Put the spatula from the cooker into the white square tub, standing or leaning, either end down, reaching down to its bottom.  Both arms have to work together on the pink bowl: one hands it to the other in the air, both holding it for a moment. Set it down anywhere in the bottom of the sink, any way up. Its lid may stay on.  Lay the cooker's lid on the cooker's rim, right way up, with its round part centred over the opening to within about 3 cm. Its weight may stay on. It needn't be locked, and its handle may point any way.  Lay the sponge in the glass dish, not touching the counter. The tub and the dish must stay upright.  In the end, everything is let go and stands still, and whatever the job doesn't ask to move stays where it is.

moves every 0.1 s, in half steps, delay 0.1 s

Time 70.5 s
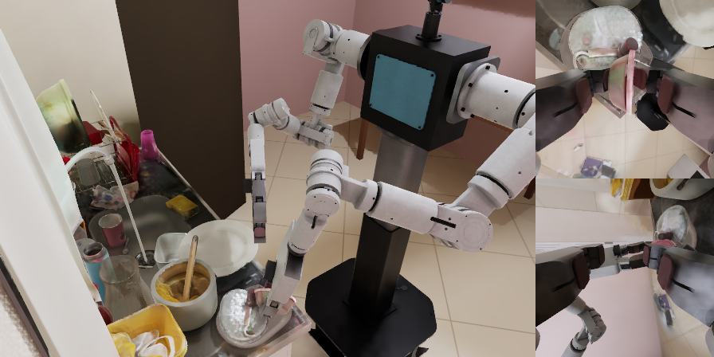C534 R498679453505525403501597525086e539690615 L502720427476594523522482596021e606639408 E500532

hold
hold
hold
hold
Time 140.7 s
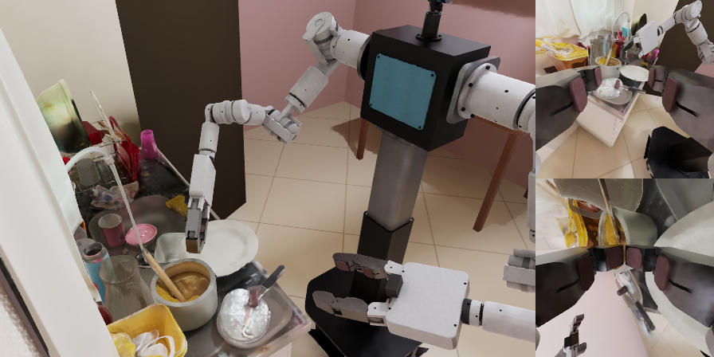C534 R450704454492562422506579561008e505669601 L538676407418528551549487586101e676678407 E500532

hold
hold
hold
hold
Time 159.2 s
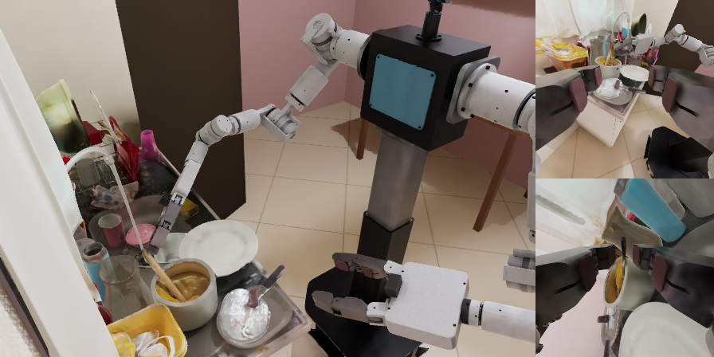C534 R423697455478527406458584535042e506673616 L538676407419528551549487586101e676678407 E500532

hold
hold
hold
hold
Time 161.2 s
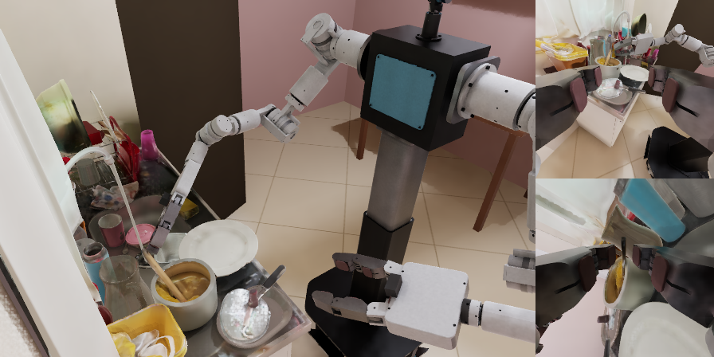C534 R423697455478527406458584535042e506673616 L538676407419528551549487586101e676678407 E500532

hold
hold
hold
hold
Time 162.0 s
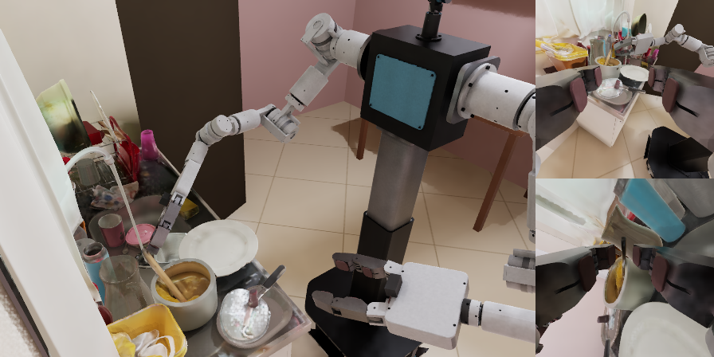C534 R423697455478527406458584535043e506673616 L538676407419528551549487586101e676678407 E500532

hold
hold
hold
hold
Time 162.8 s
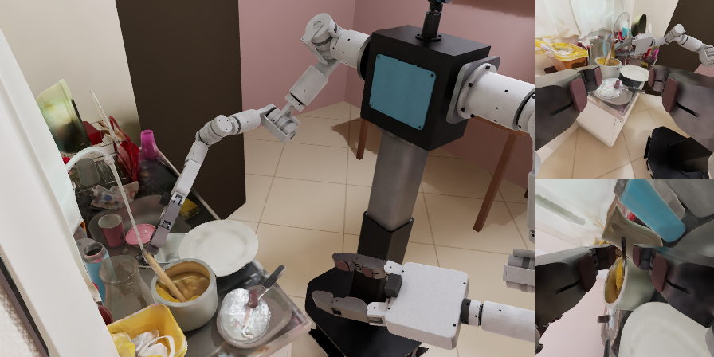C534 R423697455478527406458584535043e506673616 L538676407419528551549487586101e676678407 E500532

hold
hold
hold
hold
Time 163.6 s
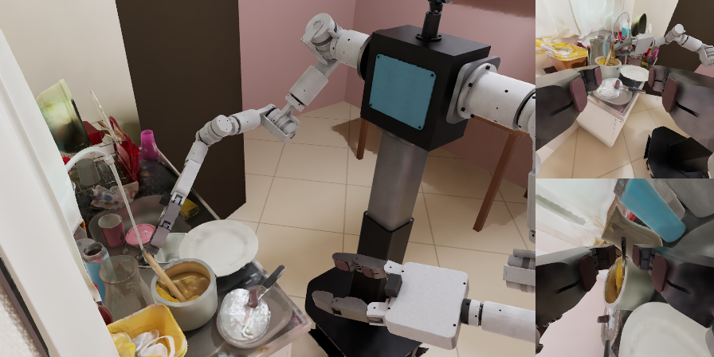C534 R423697455478527406458584535043e506673616 L538676407419528551549487586101e676678407 E500532

hold
hold
hold
hold
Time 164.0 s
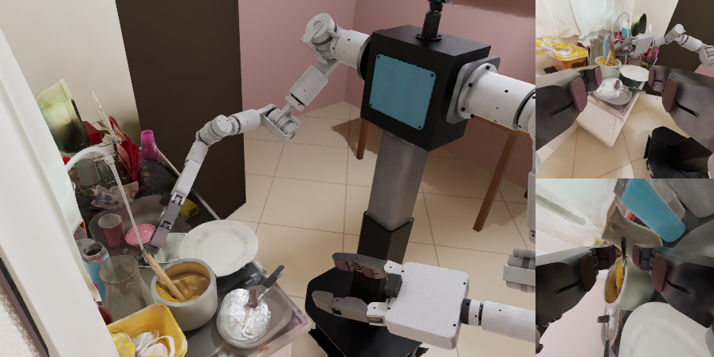C534 R423697455478527406458584535042e506673616 L538676407419528551549487586101e676678407 E500532

R497502486
R495506472
R494508462499498502500e454458500
R495508458e441444506
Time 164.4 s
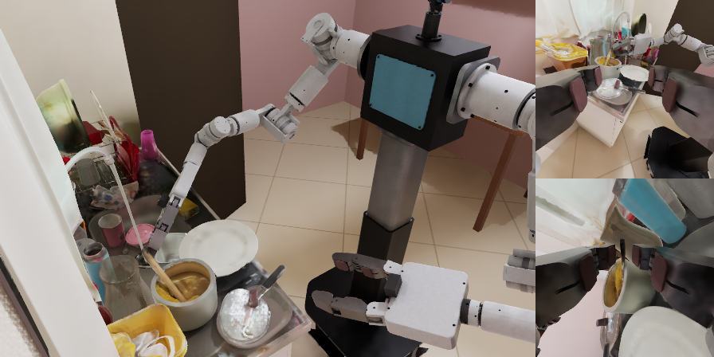C534 R423697451478527406458584534043e504671614 L538676407419528551549487586101e676678406 E500532

R486514474
R494510477
R497502486500498500486
R498504496500498500483e498486496 Le499492502
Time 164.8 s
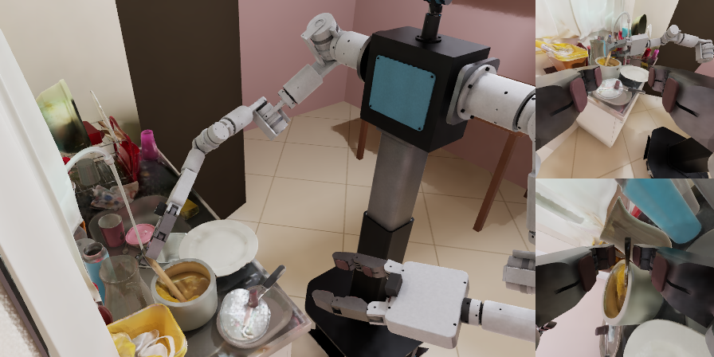C534 R421699445478527406457584534034e495664613 L538676408418527551549487586101e676679406 E500532

Re501482498 Le501484503
R500502500499500502505e507484497 Le501480506
Re511482495 L502494501e501476506
Re512482493 L500496500e500476507
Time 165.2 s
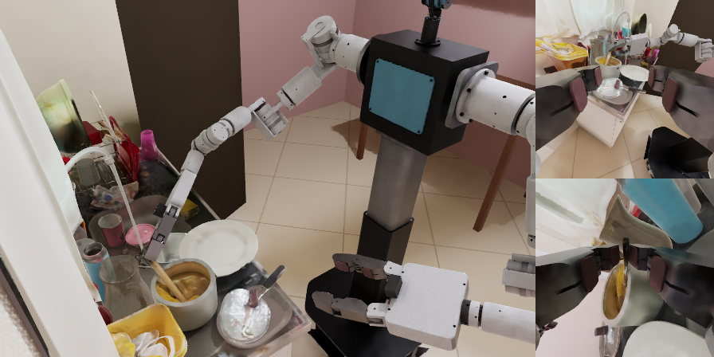C534 R421699444479527406457584534025e494665613 L538677407418528551549487586101e676681406 E500532

Re510480492 Le500474507
Re512480493 Le502474508
Re512480493 Le502476508
Re513480492 Le500476510
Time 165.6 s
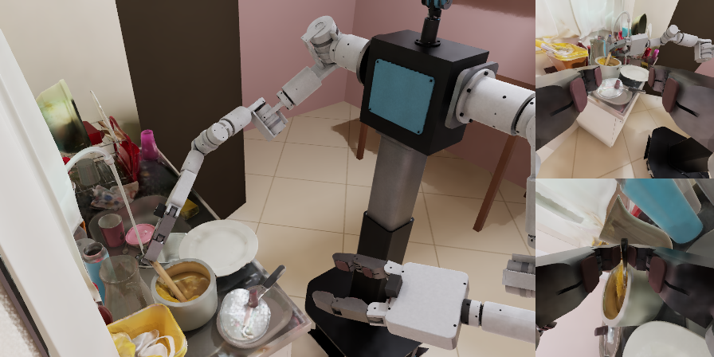C534 R421699444479527406457584534025e494665613 L538676407418528551549487586101e676680405 E500532

Re513480492 Le500476510
Re511480491 Le500476510
Re511480491 Le500476510
Re511480491 Le500476510
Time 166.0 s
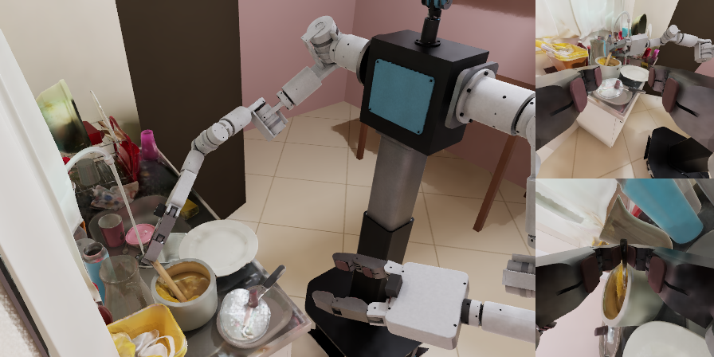C534 R421699444479526406457584533025e494665614 L538676407418528551549487586101e676680405 E500532

Re511480491 Le500476510
Re511480491 Le500476510
Re513480492 Le500476510
Re511480491 Le502476508
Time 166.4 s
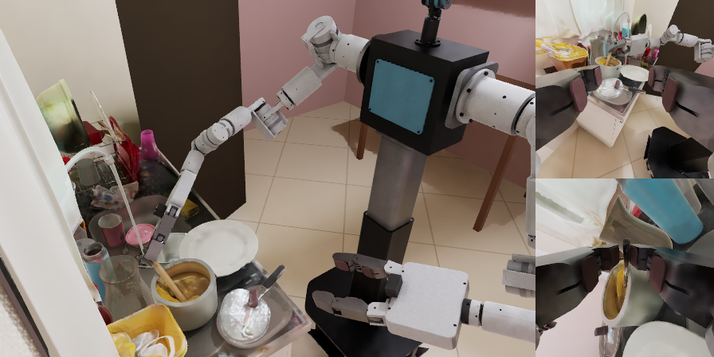C534 R421699444478526406457584533027e494665614 L538676407418528551549487586101e676680405 E500532

Re511480491 Le502476508
Re511480491 Le500476510
Re513480492 Le500476510
Re511480491 Le500476510
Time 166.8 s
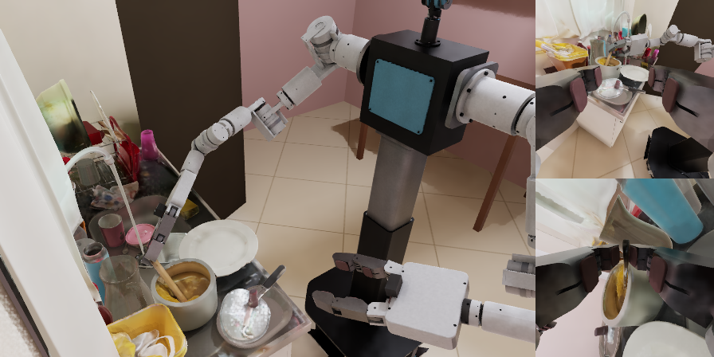C534 R421699444478526406457584533025e494665614 L538676407418528551549487586101e676680405 E500532

Re511480491 Le500476510
Re511480491 Le500476510
Re513480492 Le502476508
Re513480492 Le502476508
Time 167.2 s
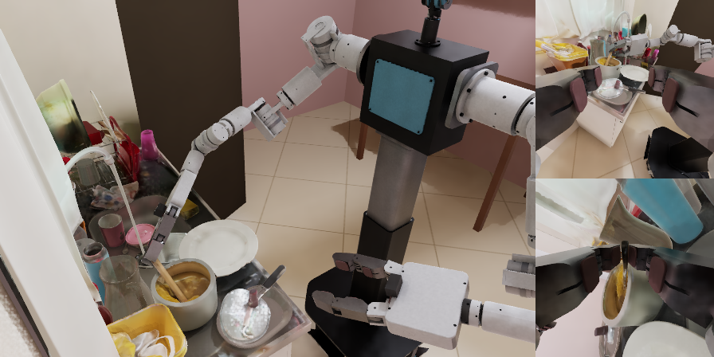C534 R421699444479526406457584533024e494665614 L538676407418528551549487586101e676680405 E500532

Re513480492 Le500476510
Re511480491 Le500476510
Re511480491 Le500476510
Re511480491 Le500476510
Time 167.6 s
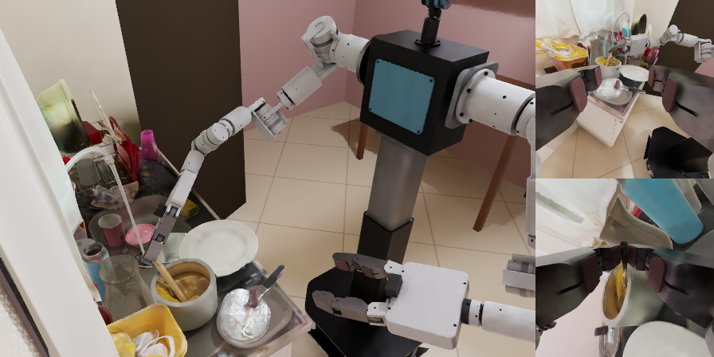C534 R421699444479526406457584533026e494665614 L538676407418528551549487586101e676680405 E500532

Re511480491 Le500476510
Re511480491 Le502476508
Re513480492 Le500476510
Re513480492 Le500476510
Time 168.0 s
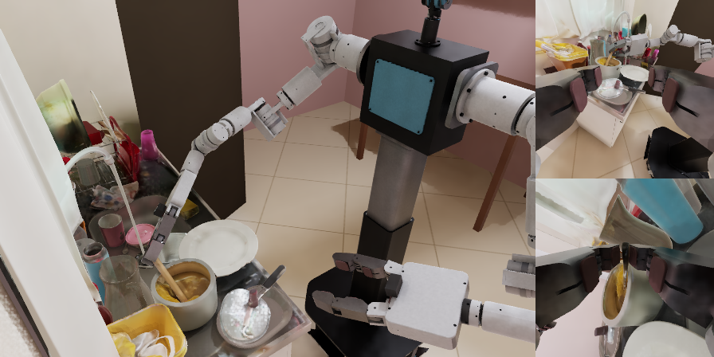C534 R421699444479526406457584533027e494665614 L538676407418528551549487586101e676680405 E500532

Re511480491 Le500476510
Re511480491 Le502476508
Re513480492 Le502476508
Re511480491 Le500476510
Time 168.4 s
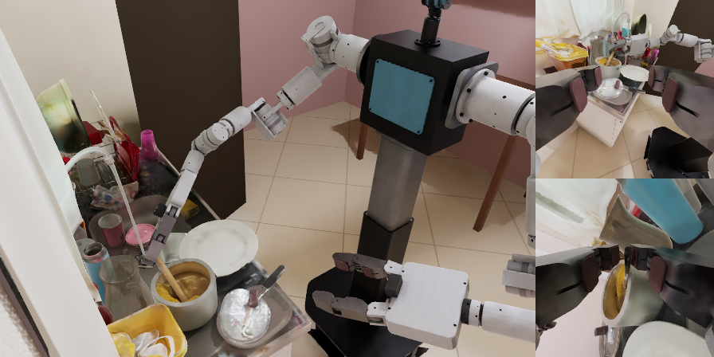C534 R421699444479526406457584533028e494665614 L538676407418528551549487586101e676680405 E500532

Re511480491 Le500476510
Re511480491 Le500476510
Re511480491 Le500476510
Re513480492 Le500476510
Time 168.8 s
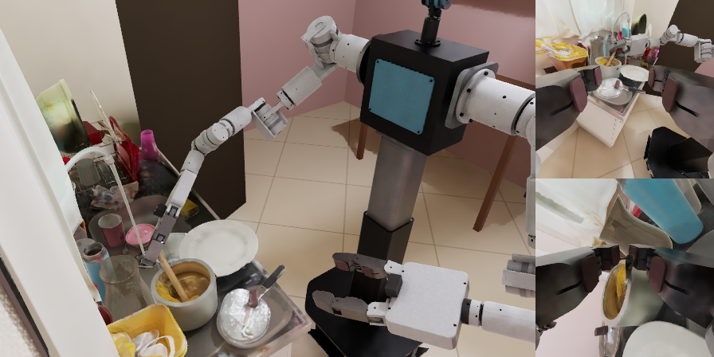C534 R421699444479526406457584533025e494665614 L538676407418528551549487586101e676680405 E500532

R500502500500500500496e511480491 Le500476510
R499502502500500500494e513480492 Le500476510
Re511480491 Le500476510
Re511480491 Le500474510
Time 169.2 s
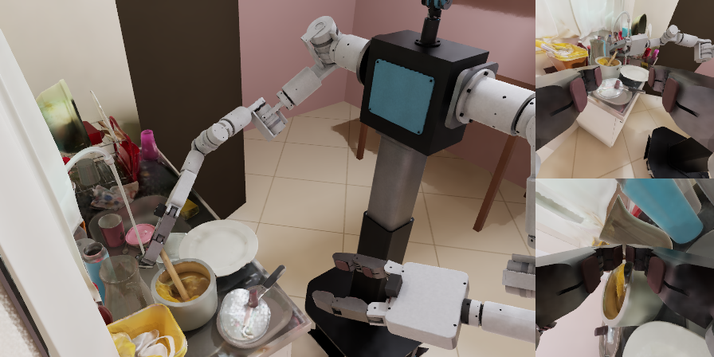C534 R421699444478526406457584533020e494665614 L538676407418528551549487586101e676681405 E500532

Re511478491 Le502474508
Re511478491 Le500474510
Re514480490 Le500474510
Re514480490 Le500474510
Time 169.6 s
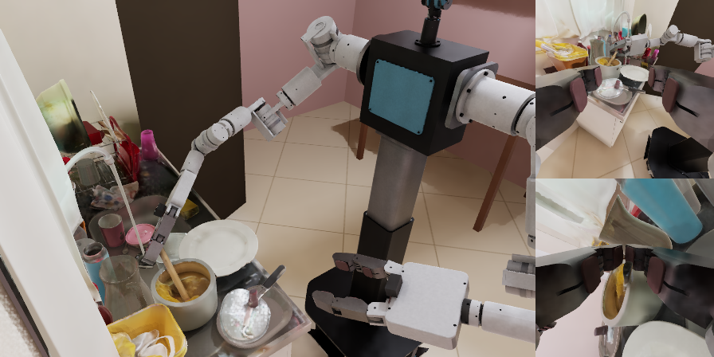C534 R421699444478526406457584533020e494665614 L538676407418528551549487586101e676681405 E500532

Re511478491 Le500474510
Re511478491 Le500474510
Re512480489 Le500474510
Re512480489 Le500474510
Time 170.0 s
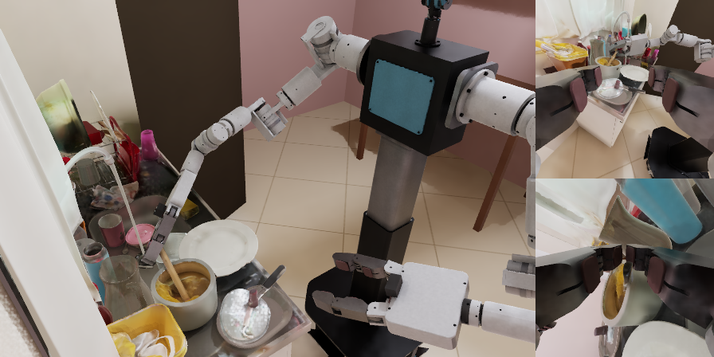C534 R421699444478526406457584533020e494665614 L538676407418528551549487586101e676681405 E500532

Re511478491 Le500474510
Re511478491 Le500474510
Re512480489 Le500474510
Re512480489 Le500474510
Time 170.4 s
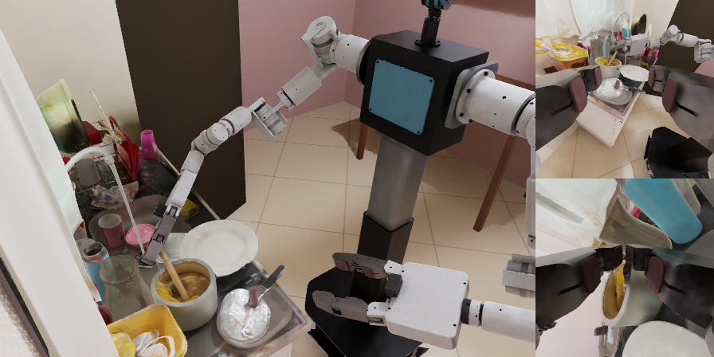C534 R421699444478526406457584533019e494665614 L538676407418528551549487586101e676681405 E500532

Re511478491 Le500474510
Re511478491 Le500474510
Re511480491 Le500474510
Re512480489 Le500474510
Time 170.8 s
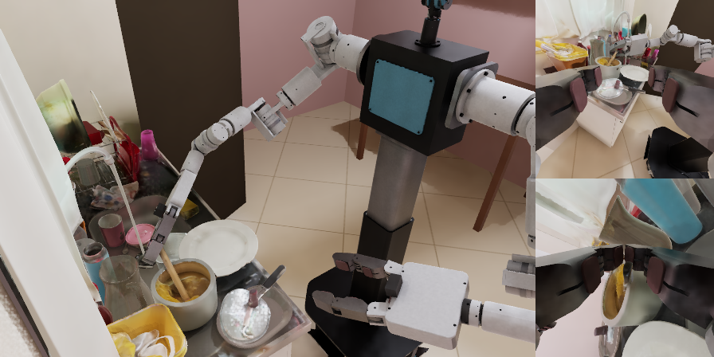C534 R421699444478526406457584533020e494665614 L538676407418528551549487586101e676681405 E500532

Re512478489 Le500474510
Re511478491 Le500474510
Re511478491 Le500474510
Re512480489 Le500474510
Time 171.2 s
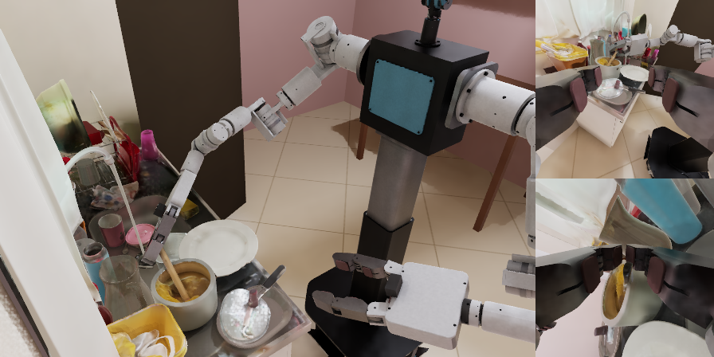C534 R421699444478526406457584533020e494665614 L538676407418528551549487586101e676681405 E500532

Re514480490 Le500474510
Re511478491 Le500474510
Re511478491 Le500474510
Re511480491 Le500474510
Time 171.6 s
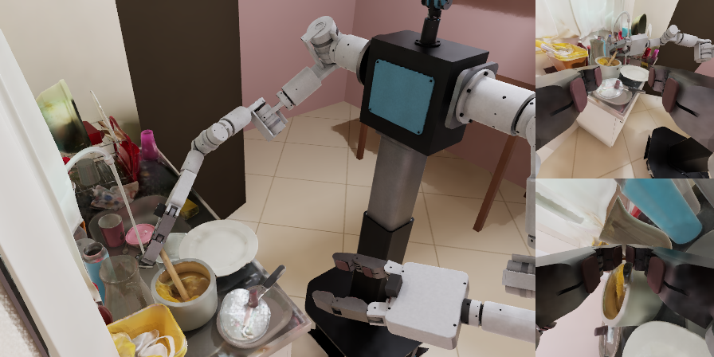C534 R421699444479527406457584533019e494665614 L538676407418528551549487586101e676681405 E500532

Re512480489 Le500474510
Re511480491 Le500474510
Re511478491 Le500474510
Re511478491 Le500474510
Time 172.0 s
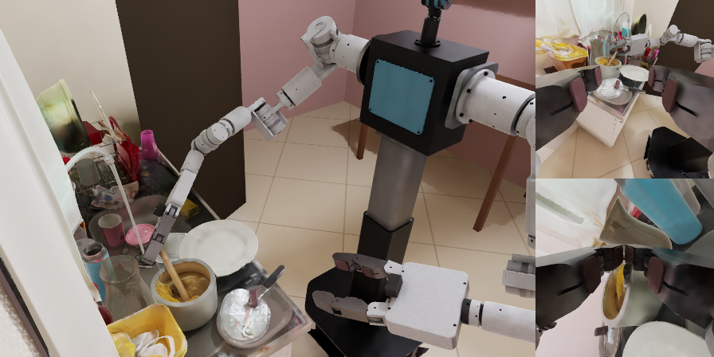C534 R421699444478526406457584533019e494665614 L538676407418528551549487586101e676681405 E500532

Re512480489 Le500474510
Re512480489 Le500474510
Re511478491 Le500474510
Re511478491 Le500474510
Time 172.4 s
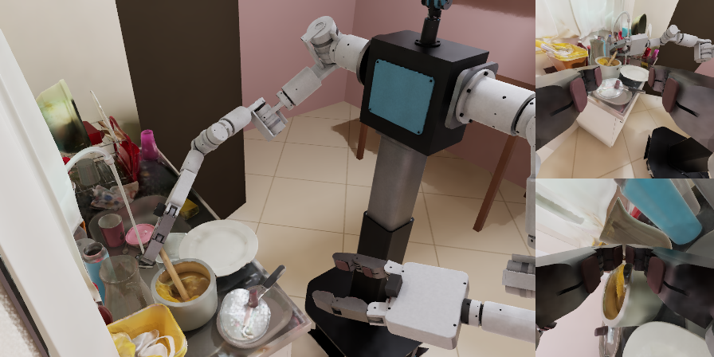C534 R421699444478526406457584533020e494665614 L538676407418528551549487586101e676681405 E500532

Re512480489 Le502474508
Re514480490 Le500474510
Re511478491 Le500474510
Re511478491 Le500474510
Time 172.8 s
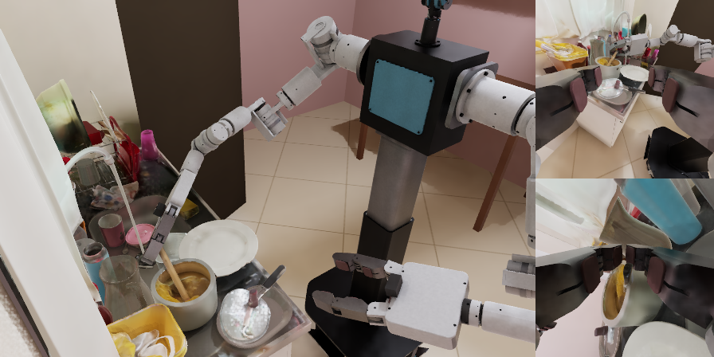C534 R421699444478526406457584533020e494665614 L538676407418528551549487586101e676681405 E500532

Re512480489 Le500474510
Re514480490 Le500474510
Re511478491 Le500474510
Re511478491 Le500474510
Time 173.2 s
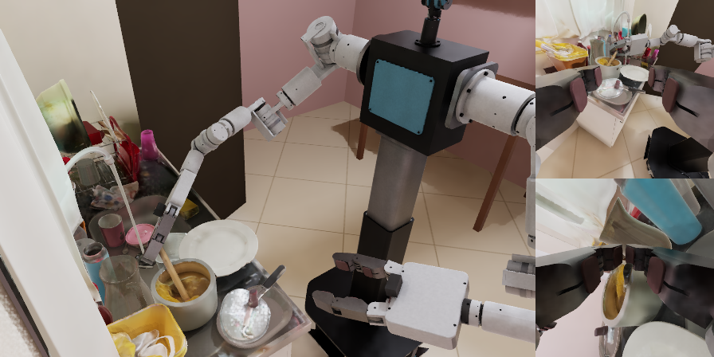C534 R421699444478526406457584533019e494665614 L538676407418528551549487586101e676681405 E500532

Re511478491 Le500474510
Re512480489 Le500474510
Re514480490 Le500474510
Re511478491 Le500474510
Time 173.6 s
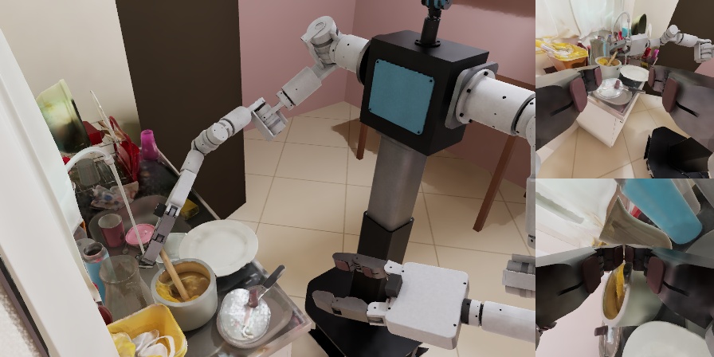C534 R421699444478526406457584533020e494665614 L538676407418528551549487586101e676681405 E500532

Re511478491 Le500474510
Re512480489 Le500474510
Re512480489 Le500474510
Re511478491 Le500474510
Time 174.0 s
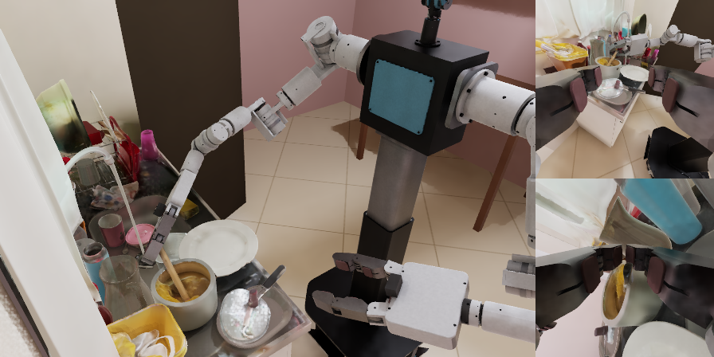C534 R421699444478526406457584533020e494665614 L538676407418528551549487586101e676681405 E500532

Re511478491 Le500474510
Re512480489 Le500474510
Re512480489 Le500474510
Re511478491 Le500474510
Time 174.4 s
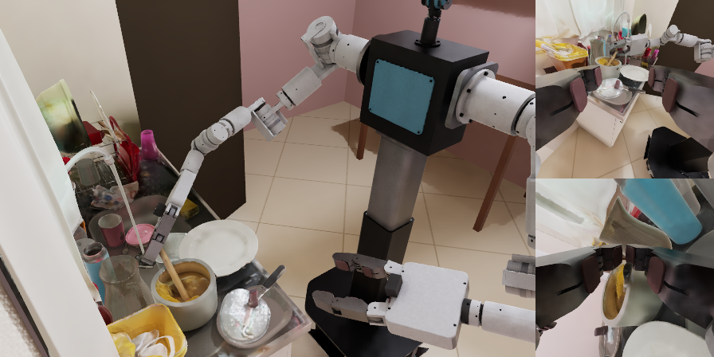C534 R421699444478526406457584533020e494665614 L538676407418528551549487586101e676681405 E500532

Re511478491 Le500474510
Re511480491 Le500474510
Re512480489 Le500474510
Re511480491 Le500474510
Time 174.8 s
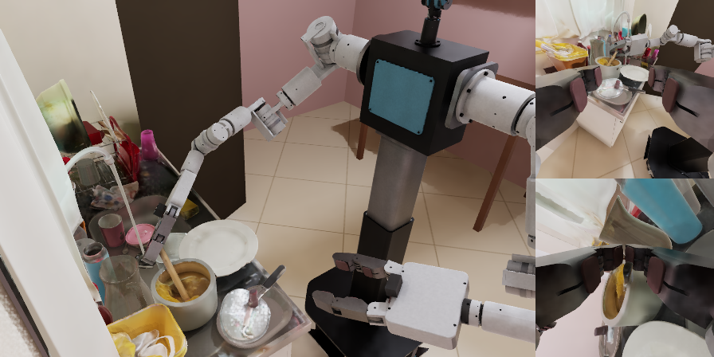C534 R421699444478526406457584533019e494665614 L538676407418528551549487586101e676681405 E500532

Re511478491 Le500474510
Re511478491 Le500474510
Re514480490 Le500474510
Re514480490 Le500474510
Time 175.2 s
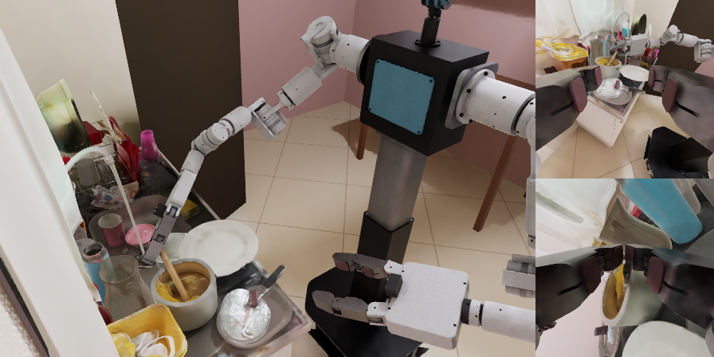C534 R421699444478526406457584533020e494665614 L538676407418528551549487586101e676681405 E500532

Re511478491 Le500474510
Re511478491 Le500474510
Re512480489 Le500474510
Re512480489 Le500474510
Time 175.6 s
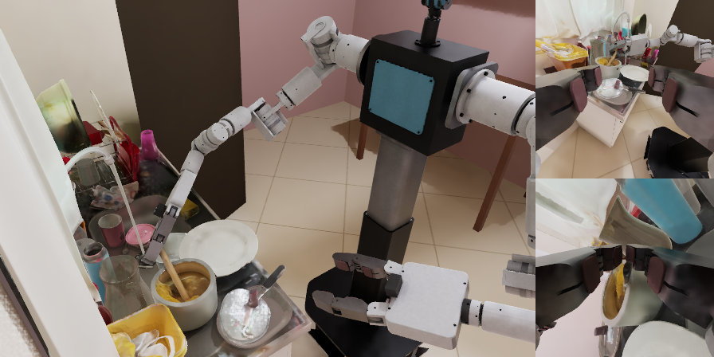C534 R421699444478526406457584533020e494665614 L538676407418528551549487586101e676681405 E500532

Re511478491 Le500474510
Re511478491 Le500474510
Re511480491 Le502474508
Re512480489 Le500474510
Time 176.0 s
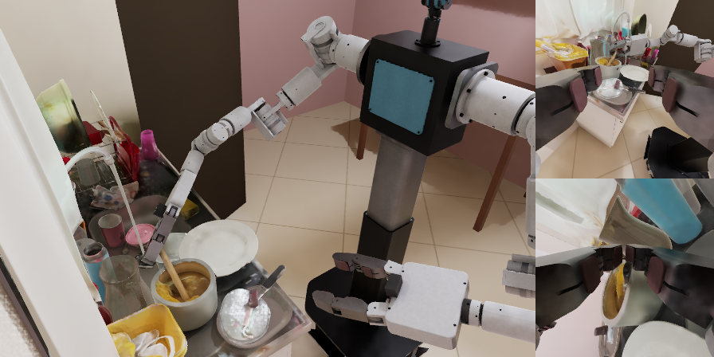C534 R421699444478526406457584533019e494665614 L538676407418528551549487586101e676681405 E500532

Re511478491 Le500474510
Re511478491 Le500474510
Re512480489 Le500474510
Re512480489 Le500474510
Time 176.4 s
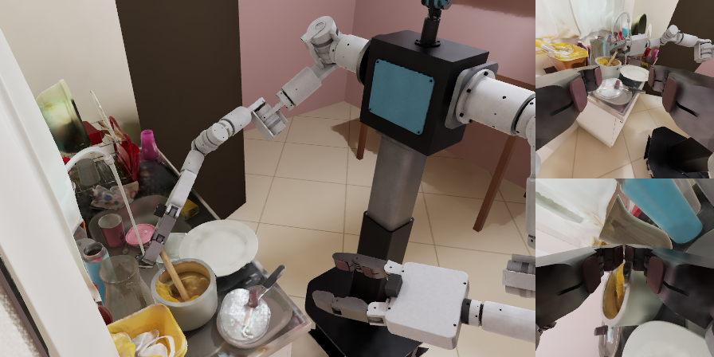C534 R421699444478526406457584533020e494665614 L538676407418528551549487586101e676681405 E500532

Re511478491 Le500474510
Re511478491 Le500474510
Re514480490 Le500474510
Re514480490 Le500474510
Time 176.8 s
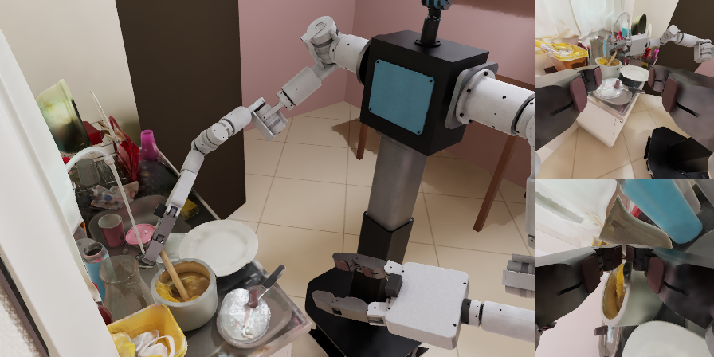C534 R421699444478526406457584533020e494665614 L538676407418528551549487586101e676681405 E500532

Re511478491 Le500474510
Re511478491 Le500474510
Re511480491 Le500474510
Re512480489 Le500474510
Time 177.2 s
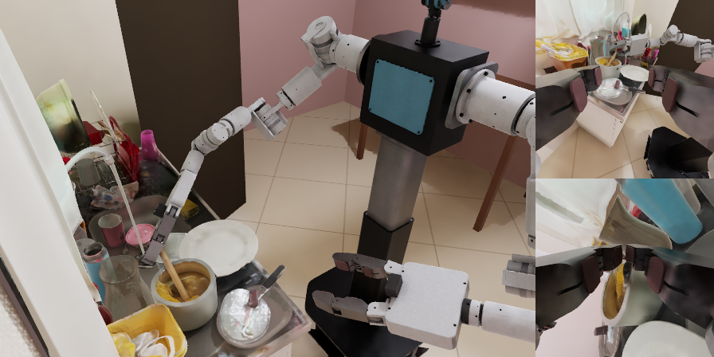C534 R421699444479526406457584533020e494665614 L538676407418528551549487586101e676681405 E500532

Re511478491 Le500474510
Re511478491 Le500474510
Re513480492 Le500474510
Re512480489 Le500474510
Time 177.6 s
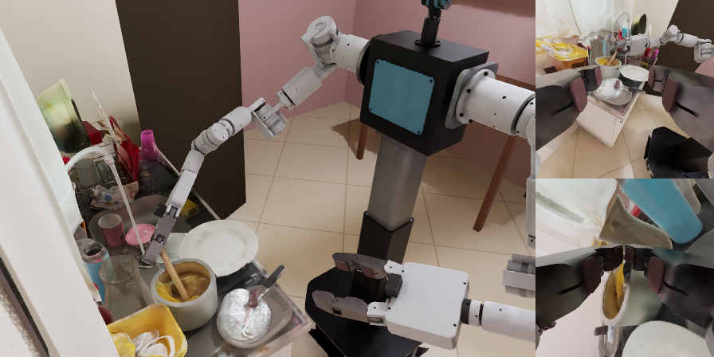C534 R421699444478526406457584533019e494665614 L538676407418528551549487586101e676681405 E500532

Re511478491 Le500474510
Re511478491 Le500474510
Re512480489 Le500474510
Re514480490 Le500474510
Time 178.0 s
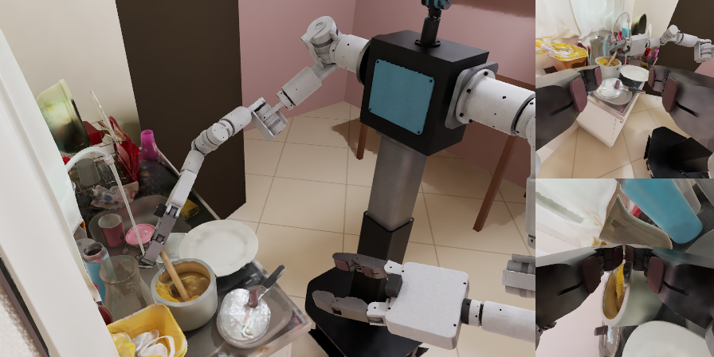C534 R421699444478526406457584533020e494665614 L538676407418528551549487586101e676681405 E500532

Re511478491 Le500474510
Re511478491 Le500474510
Re512480489 Le500474510
Re514480490 Le500474510
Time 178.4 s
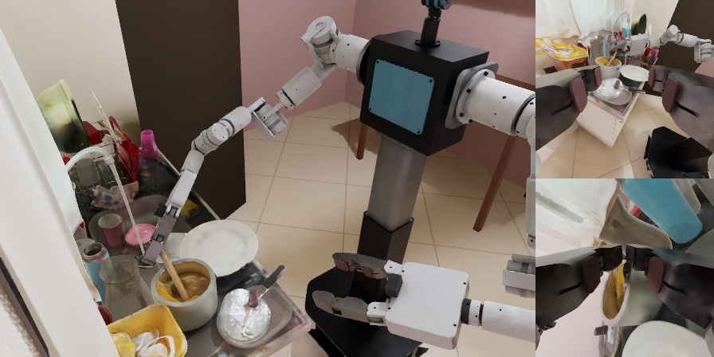C534 R421699444478526406457584533020e494665614 L538676407418528551549487586101e676681405 E500532

Re511478491 Le500474510
Re511478491 Le500474510
Re511480491 Le500474510
Re512480489 Le500474510
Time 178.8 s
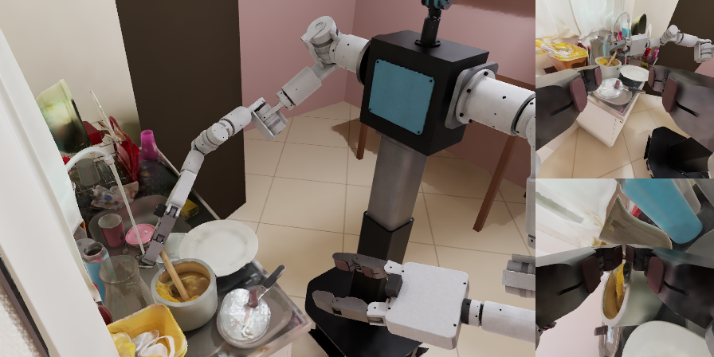C534 R421699444479526406457584533019e494665614 L538676407418528551549487586101e676681405 E500532

Re511478491 Le500474510
Re511478491 Le500474510
Re514480490 Le500474510
Re514480490 Le500474510
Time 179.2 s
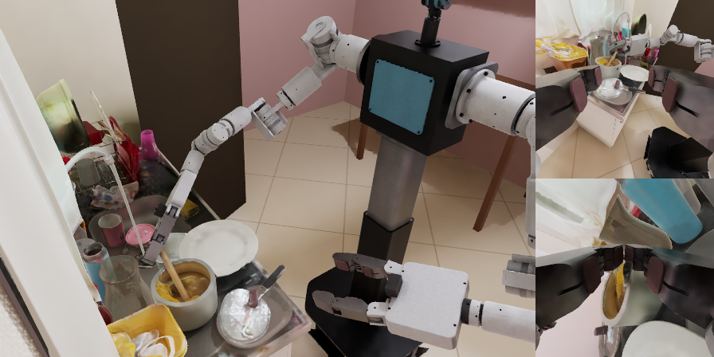C534 R421699444478526406457584533020e494665614 L538676407418528551549487586101e676681405 E500532

Re511478491 Le502474508
Re511478491 Le500474510
Re511478491 Le500474510
Re512480489 Le501474510
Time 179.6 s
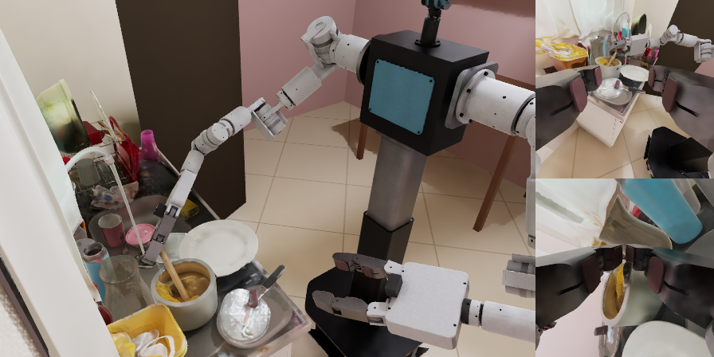C534 R421699444479526406457584533020e494665614 L538676407418528551549487586101e676681405 E500532

Re512480489 Le500474510
Re511478491 Le500474510
Re511478491 Le500474510
Re511480491 Le500474510
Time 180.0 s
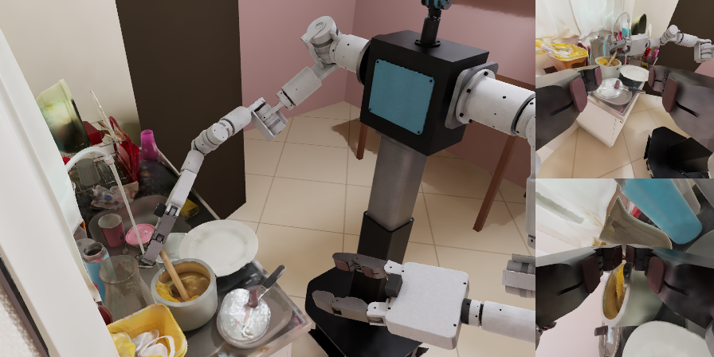C534 R421699444478526406457584533020e494665614 L538676407418528551549487586101e676681405 E500532

Re512480489 Le500474510
Re511480491 Le500474510
Re511478491 Le500474510
Re511478491 Le500474510
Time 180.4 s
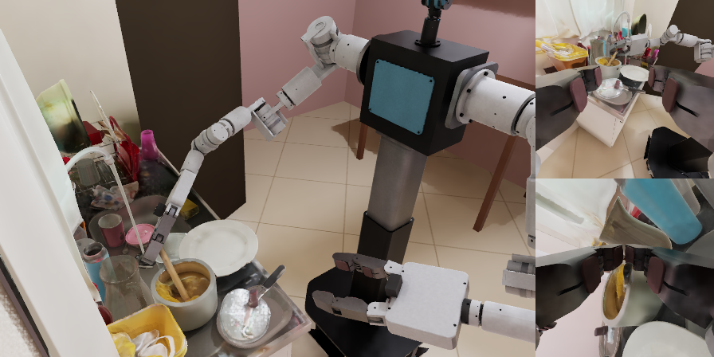C534 R421699444478526406457584533019e494665614 L538676407418528551549487586101e676681405 E500532

Re514480490 Le500474510
Re514480490 Le500474510
Re511478491 Le500474510
Re511478491 Le500474510
